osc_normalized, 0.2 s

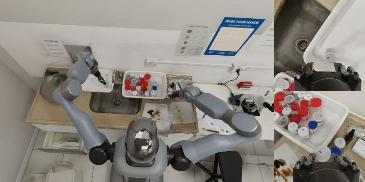R 492 -228 134, 40 28 -87, 56 -83 -1, 41. L 584 326 122, 7 -24 -97, 83 56 -8, 55. Camera -110 22 1268, 48 2 -88, 6 -100 1

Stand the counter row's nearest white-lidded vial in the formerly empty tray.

[-0.022, 0.288, 0.016, 0.005, -0.003, 0.416, 0.57, -0.158, -0.015, 0.037, -0.212, 0.024, 0.440, -0.09]
